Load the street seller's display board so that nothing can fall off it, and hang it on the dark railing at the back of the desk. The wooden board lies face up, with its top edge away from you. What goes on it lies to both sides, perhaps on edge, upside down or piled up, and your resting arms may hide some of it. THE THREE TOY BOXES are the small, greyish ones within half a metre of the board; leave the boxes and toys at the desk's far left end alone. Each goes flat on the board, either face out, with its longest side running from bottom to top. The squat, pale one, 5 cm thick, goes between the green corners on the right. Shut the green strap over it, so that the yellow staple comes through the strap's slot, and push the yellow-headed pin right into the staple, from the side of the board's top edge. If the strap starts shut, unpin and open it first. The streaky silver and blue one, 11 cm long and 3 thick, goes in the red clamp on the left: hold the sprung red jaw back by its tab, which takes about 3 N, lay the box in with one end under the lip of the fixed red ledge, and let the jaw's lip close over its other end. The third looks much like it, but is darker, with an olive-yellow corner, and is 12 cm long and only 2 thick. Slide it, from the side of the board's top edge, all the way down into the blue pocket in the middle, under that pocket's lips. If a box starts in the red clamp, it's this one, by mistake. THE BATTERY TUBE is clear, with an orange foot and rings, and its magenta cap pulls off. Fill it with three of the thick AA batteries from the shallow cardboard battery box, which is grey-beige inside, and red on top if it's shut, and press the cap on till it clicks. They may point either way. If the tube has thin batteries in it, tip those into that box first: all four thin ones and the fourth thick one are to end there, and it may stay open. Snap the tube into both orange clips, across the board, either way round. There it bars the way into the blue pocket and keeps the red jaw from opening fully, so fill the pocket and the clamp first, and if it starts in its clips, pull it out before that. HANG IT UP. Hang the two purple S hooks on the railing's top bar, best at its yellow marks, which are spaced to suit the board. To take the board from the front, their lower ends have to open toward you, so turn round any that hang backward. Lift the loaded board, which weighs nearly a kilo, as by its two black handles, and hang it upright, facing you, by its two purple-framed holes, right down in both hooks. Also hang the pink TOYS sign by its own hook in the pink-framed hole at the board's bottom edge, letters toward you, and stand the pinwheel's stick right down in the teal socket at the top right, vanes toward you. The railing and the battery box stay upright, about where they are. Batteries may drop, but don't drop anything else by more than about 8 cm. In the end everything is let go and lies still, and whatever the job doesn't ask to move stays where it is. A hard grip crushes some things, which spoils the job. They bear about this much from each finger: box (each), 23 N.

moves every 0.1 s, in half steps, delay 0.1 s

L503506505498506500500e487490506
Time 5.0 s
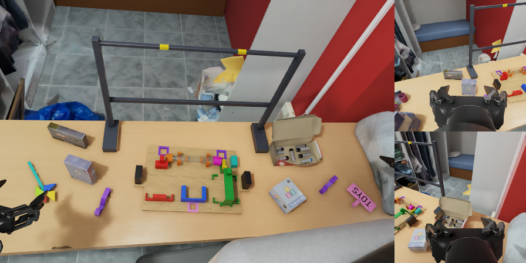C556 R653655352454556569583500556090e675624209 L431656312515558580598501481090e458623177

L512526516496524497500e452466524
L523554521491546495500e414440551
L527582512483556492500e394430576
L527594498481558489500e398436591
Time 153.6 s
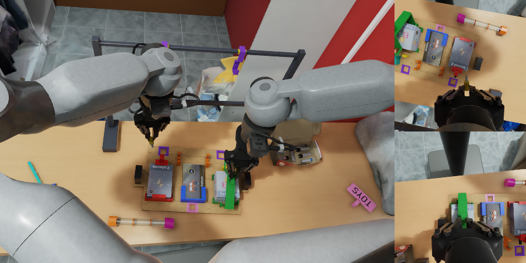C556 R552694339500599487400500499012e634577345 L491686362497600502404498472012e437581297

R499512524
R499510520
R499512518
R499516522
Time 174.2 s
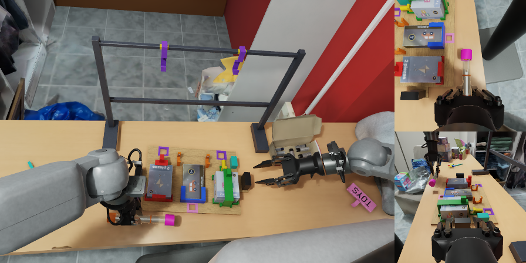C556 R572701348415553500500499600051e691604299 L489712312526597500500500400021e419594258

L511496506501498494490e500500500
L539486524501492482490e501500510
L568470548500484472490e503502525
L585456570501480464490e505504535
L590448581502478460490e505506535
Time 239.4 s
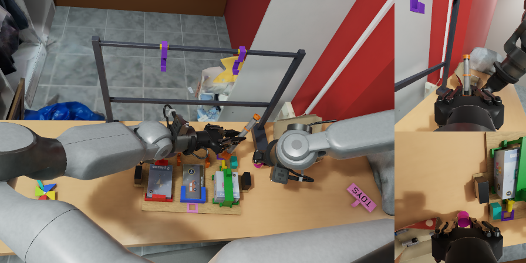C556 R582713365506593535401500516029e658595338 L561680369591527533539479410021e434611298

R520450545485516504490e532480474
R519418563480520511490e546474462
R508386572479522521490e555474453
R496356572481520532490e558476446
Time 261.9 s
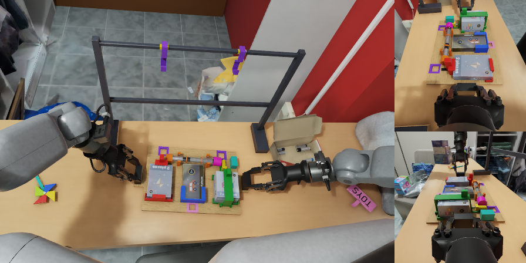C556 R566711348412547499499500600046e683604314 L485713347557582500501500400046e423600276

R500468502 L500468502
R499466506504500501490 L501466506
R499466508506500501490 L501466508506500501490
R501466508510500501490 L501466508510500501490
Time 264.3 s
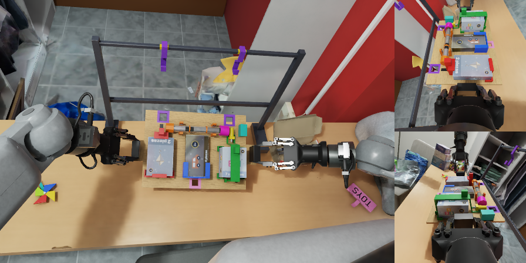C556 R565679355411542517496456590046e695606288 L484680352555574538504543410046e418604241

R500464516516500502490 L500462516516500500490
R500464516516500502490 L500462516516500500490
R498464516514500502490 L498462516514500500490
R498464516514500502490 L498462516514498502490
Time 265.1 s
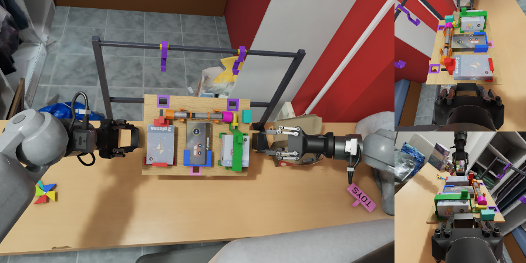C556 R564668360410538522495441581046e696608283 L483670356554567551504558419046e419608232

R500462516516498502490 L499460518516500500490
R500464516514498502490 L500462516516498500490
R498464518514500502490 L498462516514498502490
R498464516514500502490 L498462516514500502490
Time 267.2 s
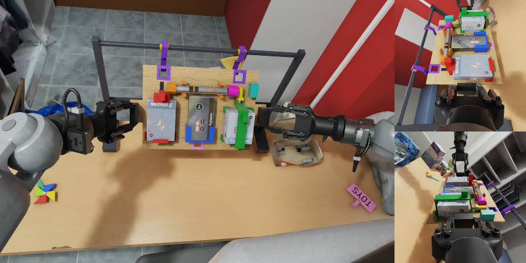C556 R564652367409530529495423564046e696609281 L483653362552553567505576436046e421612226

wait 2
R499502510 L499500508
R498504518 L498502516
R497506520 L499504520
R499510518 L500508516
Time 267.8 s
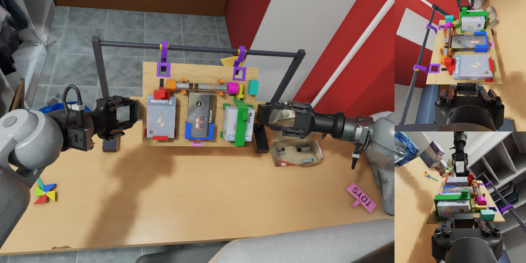C556 R563651370409529530496423563046e696607284 L482652365552553568505577436046e420611229

R499510518 L500508516
R498510518 L500510516
R498510518 L500510516
R498510516 L500508516
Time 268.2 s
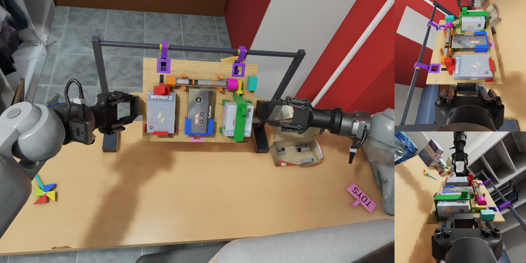C556 R563652373409529529496423563046e695605287 L482653368551553568505577436046e420609232

R499516510502500498490 L501516510502500500490
R499524504504498499490 L500522502504500501490
R500530500504498501490 L501528496504502501490
R500532500504500499490 L502528498
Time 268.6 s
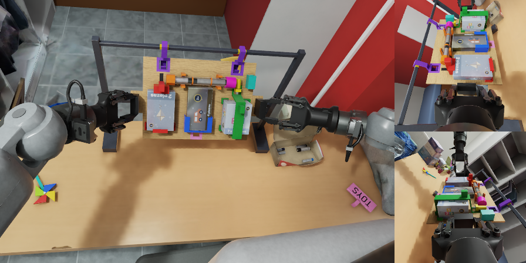C556 R563653376409528530496421561046e694604291 L482655371551551569505579439046e419608234

R502532500 L502530498502502500490
R502530502504500499490 L502530498504502501490
R501530506510500499490 L502528502510500501490
R501532508514500500490 L501528506514500502490
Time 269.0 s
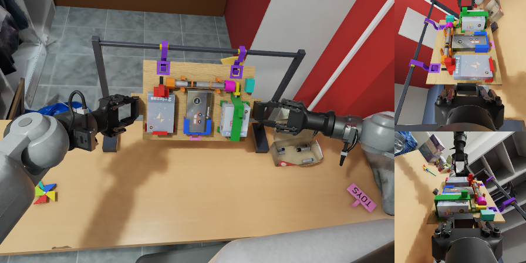C556 R563658377409525532497417555046e693603294 L482659372551546573505583444046e419608234

R498532512516500500490 L501530508516502502490
R498532514518500499490 L501530510518502502490
R500530516520500499490 L500530512520500503490
R500530516520500499490 L500530512520500503490
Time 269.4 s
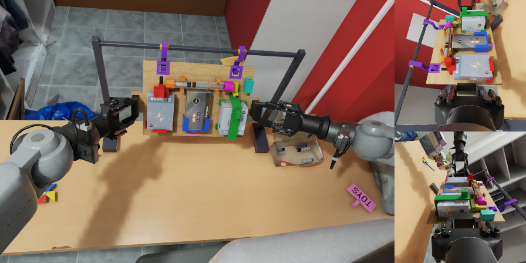C556 R562661380408519536498409541046e691602299 L482662375550534579504591458046e419607235

R499526508510500499490 L501526504510502501490
R499524508508500499490 L499524506508502501490
R500520512514500500490 L501518510514502502490
R498520512514500500490 L501520508512500502490
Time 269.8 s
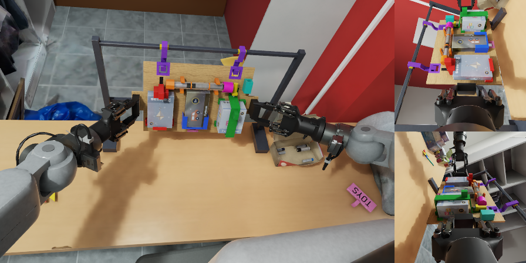C556 R562664382408515537498406533046e689602303 L481664378551527582503594467046e418606239

R499520510512500500490 L501520508510500501490
R498518512512500498490 L501518510512500502490
R498516512512498498490 L501516508510500501490
R499514510510498499490 L499514506508502501490
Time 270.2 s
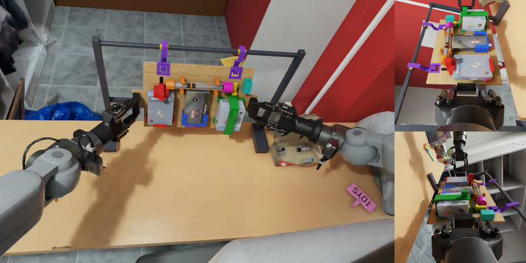C556 R562666385408510539499403522046e687603308 L481666380550518585503597477046e418605245

R499514508508500499490 L499514506508502501490
R499514508508500499490 L501514506508500501490
R501514508508500499490 L501512506508500503490
R499512508508500499490 L501512506506500503490
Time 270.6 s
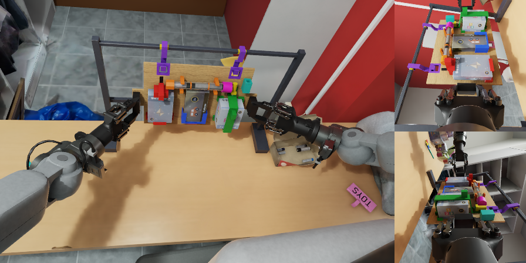C556 R562667387408507539499401517046e685603311 L481667382550513586502599483046e418605249

R499512508508500499490 L499514506506500501490
R499512506506500499490 L499514504506502501490
R499512506506500499490 L499512504506502501490
R499510508508500499490 L499510506506500503490
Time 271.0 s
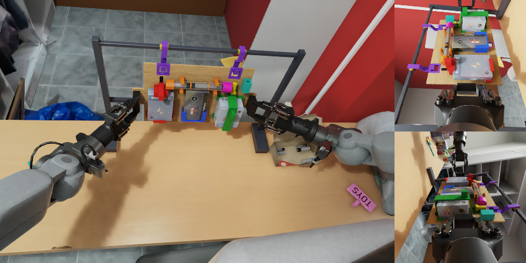C556 R562668388408504539500401510046e683604314 L481668384550508586502599490046e418605254

R499512508508500499490 L501512506506500503490
R499512508508500499490 L501512506508500501490
R499512508508500497490 L499514506508500501490
R499512506506500499490 L499512506506502503490
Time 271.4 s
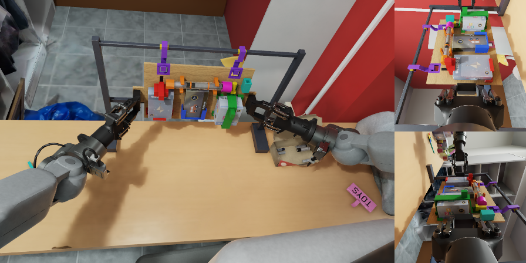C556 R562668390408502540500400504046e682605316 L481669385550503587502600496046e419605258

R499510504 L500508502
R498508502 L500508500
R498506500 L500506498
R500506500 L500506498
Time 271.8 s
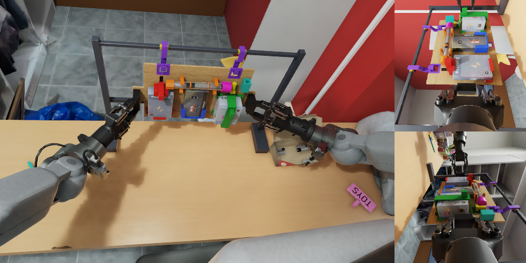C556 R562669390408501540501400503046e681606317 L481669386550502586501600497046e419606260

R500506500 L500506498
R500506500 L500506498
R500504500 L502504500
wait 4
R500502500500500498514 L500502498500500500514
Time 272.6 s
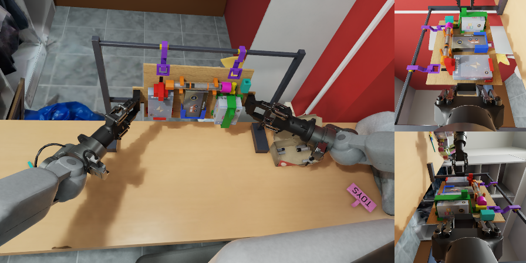C556 R562669390408501540500400503046e681606317 L481670386550503586500600497046e419606260

R500502500500500498512 L500502498500500500511
R500502498500500500509 L500502498500500500509
L500504498
L502504498
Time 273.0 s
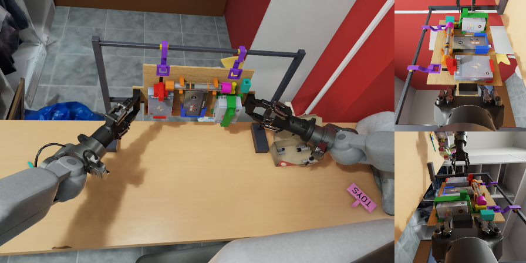C556 R562669391408501540500400502057e681606317 L481669386550502586500600497056e419606260

L502504498
L502504498
R507502495 L497502492
R513502494 L494502487
R517500494 L490502484
R515496496 L492498487
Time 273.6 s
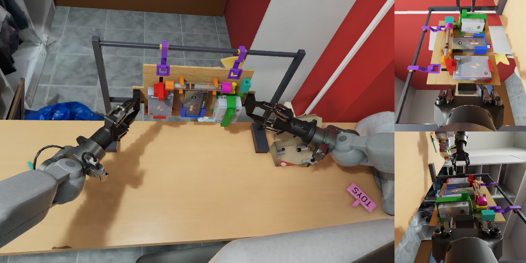C556 R563670389408502540499400503057e682606316 L480670384550502586500600497056e419606258

R514494498 L491498489
R512494498 L493500489
R512496498 L493500489
R510496497 L493500491
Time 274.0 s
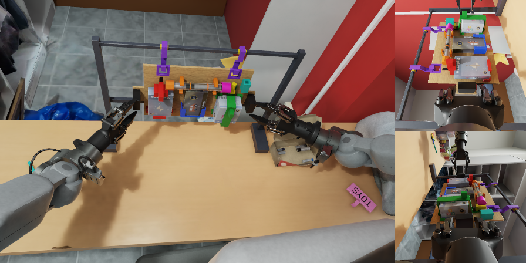C556 R566670388408502540499400503057e683606314 L479670382550502586500600497056e418606256

R510496499 L493500491
R510494499 L495500491
R506496499 L497500494
R506496499502500500474 L497498494500500498475
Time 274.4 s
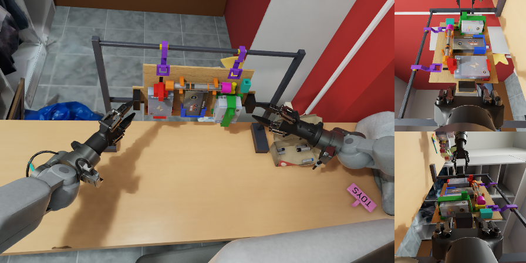C556 R567670388408502540499400503057e684605313 L478670380550502586500600497056e418606254

R508496499502500500474 L495498491500500498475
R510496499500500500482 L493500491500500500484
R510496499500500502495 L493500491
R510496499 L493498491
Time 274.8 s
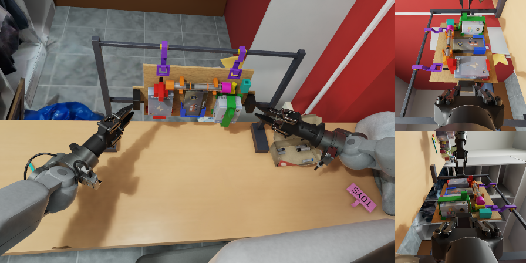C556 R568670387408501539500400503032e685605312 L477670379550502586500600497033e418606252

R512500500 L495500491
R512500500 L495500491
R508500501 L497500494
R504498503
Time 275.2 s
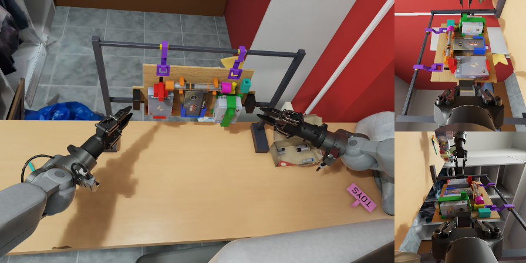C556 R570670386408501539500400503031e685605311 L476670378550502586500600497033e418606250

hold
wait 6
L508504503498500500500e501498506
L527518506495504503500e500492526
L551534509491508509500e504482555
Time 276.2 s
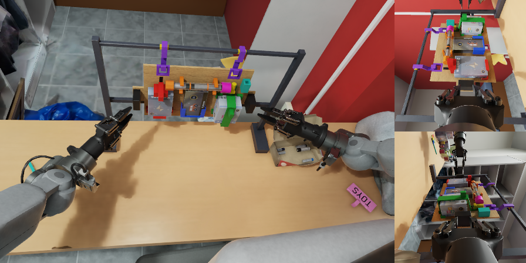C556 R570669387408501539500400503031e686605310 L478671378551504586499600496033e418605254

L565548509488510514500e509470578
L568560503485510520500e517456595
L557570498482510530500e526440605
L532574490483510538500e538424604
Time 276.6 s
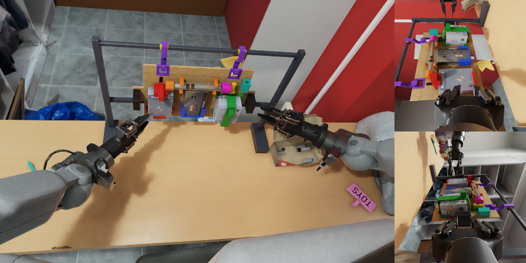C556 R570669387408501539500400503031e686605310 L491684379555522581484598485033e422596270

L495568489483508546500e551412600
L453558487485504552500e562400589
L416534492490500557500e570396574
L388514494494498558500e575400557
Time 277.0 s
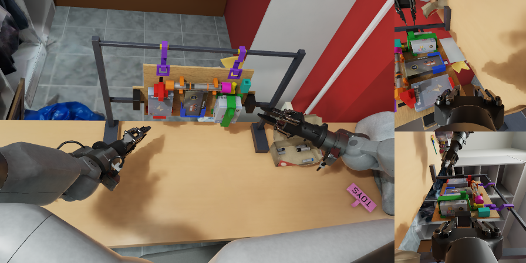C556 R570669387408501539500400503031e686605310 L485695377546545576454586477033e432580287

L377490499498496554500e573408541
L378474503501492549500e567422528
L403468503501492536500e552440515
L441476500501496522500e533464507
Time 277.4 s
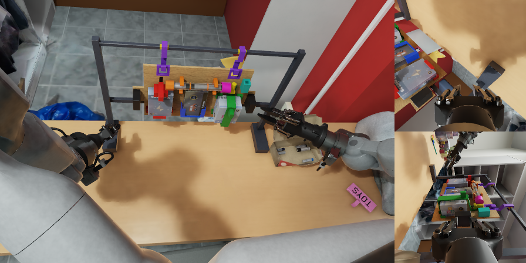C556 R570669387408501539500400503031e686605310 L461693377524559577427563473033e445563295

L478488501501500510500e514484502
L496498499
hold
hold
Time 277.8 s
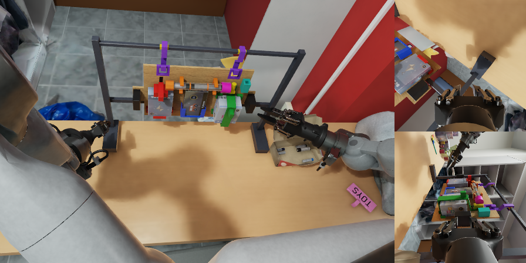C556 R570669387408501539500400503031e686605310 L456691377519561577423558473033e450560297

hold
L476524481491494507500e514500516
L416580424472482524500e545506555
L345616355453470546500e582522594
L304596315445466561500e604536607
L313540333455472562500e602542593
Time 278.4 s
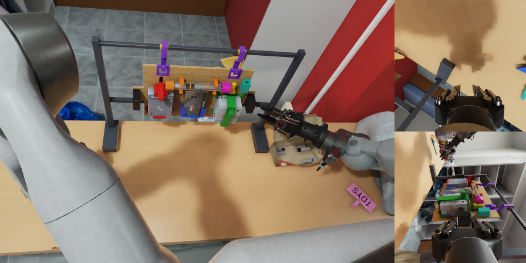C556 R570669387408501539500400503031e686605310 L427708352483580557419522445033e461562309

L374502391472482543500e570536560
L450498455488494516500e531518525
L491500491
hold
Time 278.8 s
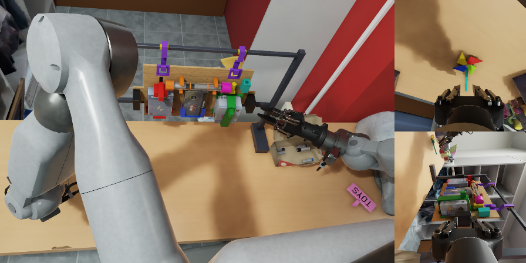C556 R570669387408501539500400503031e686605310 L411709338464582545422500438033e472567319

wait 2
L500510502500500500495
L497520504500502500495
L494522511
L492522513
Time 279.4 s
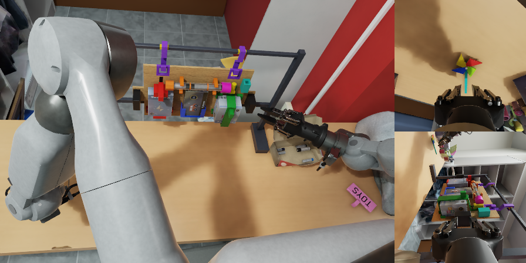C556 R570669387408501539500400503031e686605310 L410712339465582545421500438028e471569320

L492520515e477512495
L490520513e475512492
L490518515
L492518515
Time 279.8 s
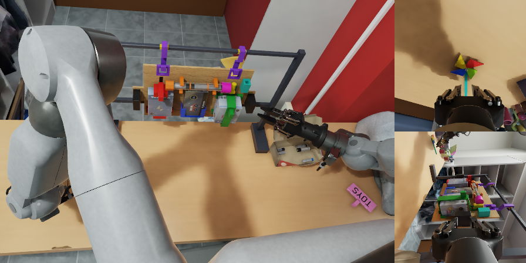C556 R570669387408501539500400503031e686605310 L409715341465582545421500438028e468572320

L495514509
L495512509
L493512507
L493512507
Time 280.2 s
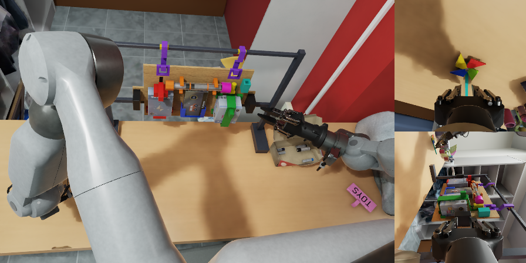C556 R570669387408501539500400503031e686605310 L408718343465582546421500439028e467575320

L497510506
L497508504500498500479e487502494
L497506504500498500479e485502492
L497502508502500500480
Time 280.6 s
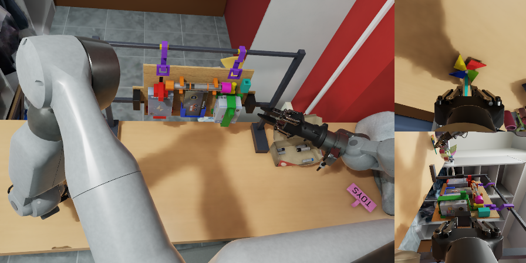C556 R570669387408501539500400503031e686605310 L407720343464582545421500438014e466576320

L499500508502500500491
L499500504502500500493
L500500502500500500493
L500500500500500500493
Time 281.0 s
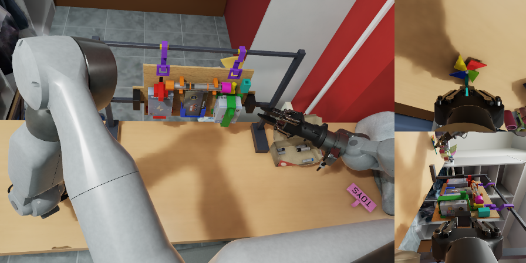C556 R570669387408501539500400503031e686605310 L407720344464582545421500438007e465576320

L500490502
L500478502
L500470500
L500470500
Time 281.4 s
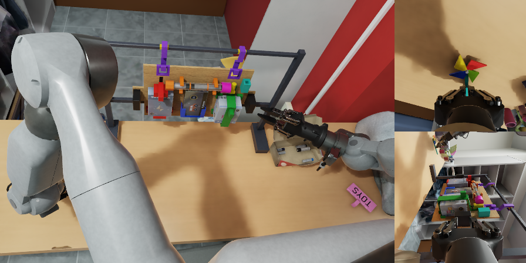C556 R570669387408501539500400503031e686605310 L407716344464582546421500438007e466574319

L500484500
L500494500
hold
hold
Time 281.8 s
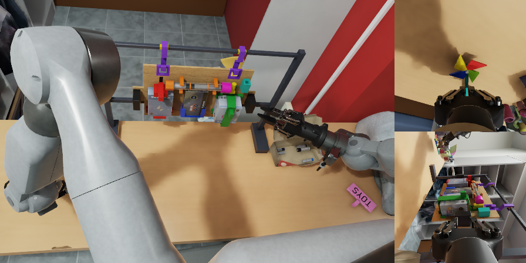C556 R570669387408501539500400503031e686605310 L407714344464582546421500438007e467571318

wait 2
L504498503502498498493e500498498
L511498510505496497493e498496498
L522498517509492493493e499492496
L535498527512488489493e497490494
L546496535516486486493e495486491
